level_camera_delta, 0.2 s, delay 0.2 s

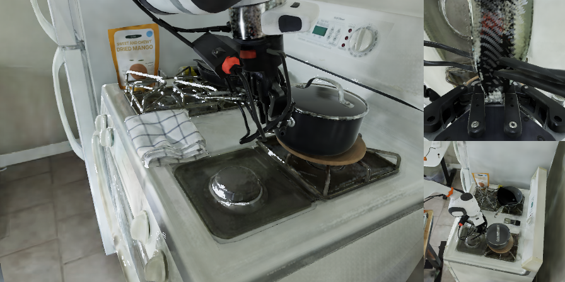R 119 247 486, 25 97 7, -29 1 96, 21. Camera 349, 2 52 85, 100 -4 0

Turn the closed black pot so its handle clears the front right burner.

R502473503501500497479
